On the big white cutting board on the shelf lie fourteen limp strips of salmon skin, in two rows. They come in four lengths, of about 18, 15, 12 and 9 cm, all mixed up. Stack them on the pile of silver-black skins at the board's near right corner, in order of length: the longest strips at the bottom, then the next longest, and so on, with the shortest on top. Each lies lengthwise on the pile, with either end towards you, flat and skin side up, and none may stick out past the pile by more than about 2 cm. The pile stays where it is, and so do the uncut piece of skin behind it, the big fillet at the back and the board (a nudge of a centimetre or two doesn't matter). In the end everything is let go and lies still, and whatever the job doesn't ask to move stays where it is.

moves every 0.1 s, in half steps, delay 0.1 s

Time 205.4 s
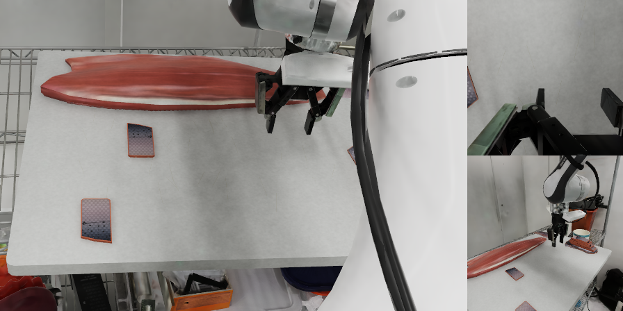C540 R540662459497600498401497487062e536535358

R435516506502502493500
R432516512505502493500
R427518515505500493500
R436516516505500493500
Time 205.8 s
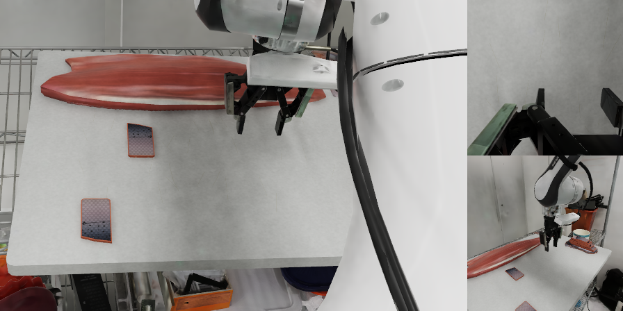C540 R529663459497600498401497487062e532536358

R430518518504502492500
R425518522504502492500
R434518520504502492500
R428518520502500493500
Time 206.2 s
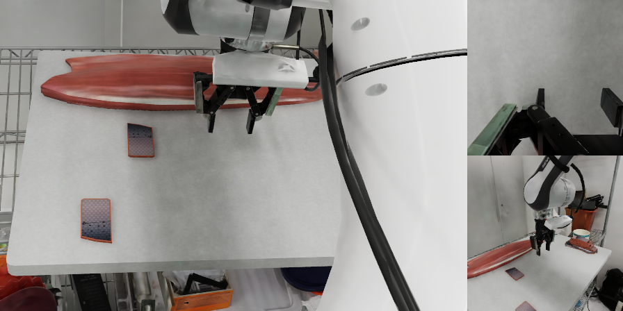C540 R517665460497600499401497486061e527538359

R424518518502500493500
R433516516501502494500
R429518517501502494500
R426518517499502493500
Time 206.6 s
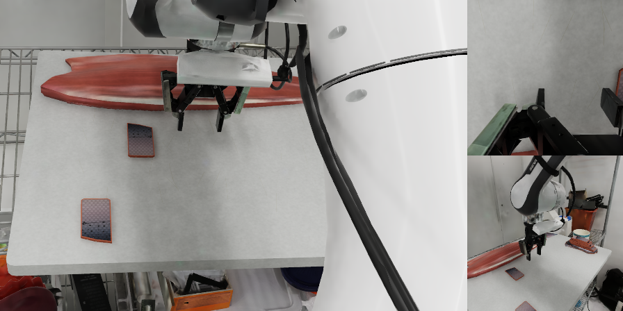C540 R505666462497600499401497485061e523542360

R433516516501502492500
R429520517501502492500
R431522517501502492500
R436522516502502493500
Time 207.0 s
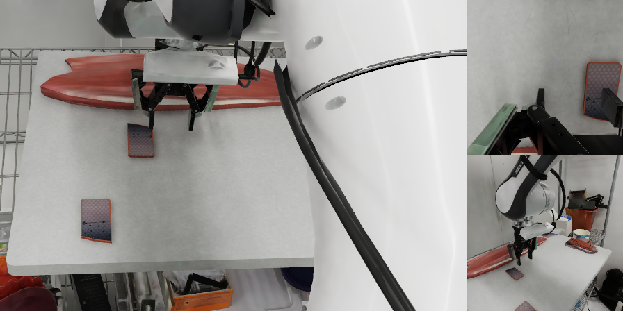C540 R491668463497600499401497485061e518547361

R456518515502502493500
R475526513502502493500
R487532513501502492500
R493534511499502493500
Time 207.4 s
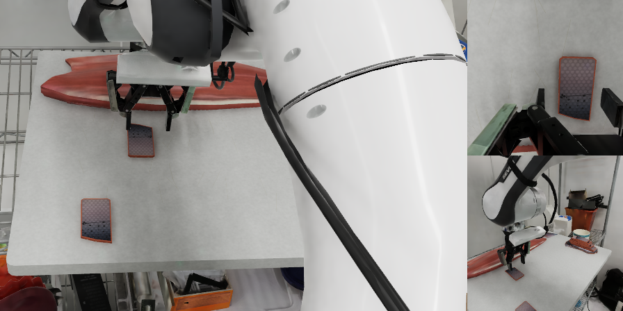C540 R485671464497600499401497485061e515551361

R495534509501502494500
R494530508502502493500
R494526508502502493500
R492522509502502493500
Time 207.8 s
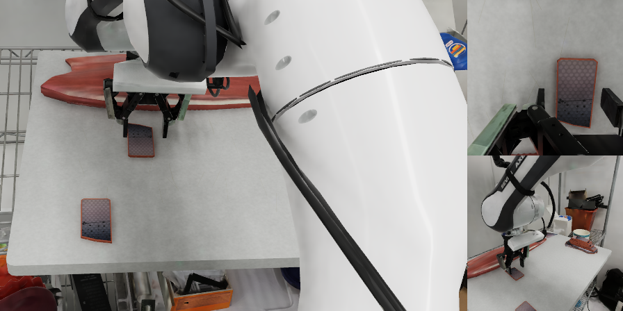C540 R483675464497600499401497485061e514555362

R492522509502502493500
R494522508502502493500
R498516507502502493500
R499512506502502493500
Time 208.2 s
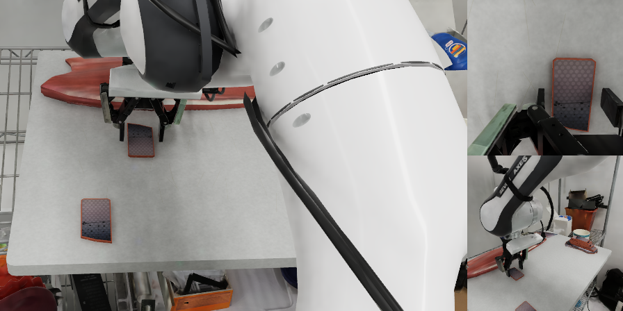C540 R482677464497600499401497485061e514558363

R502506506502502493500
R502504506502502493500
R504504505502502493500
R501504502
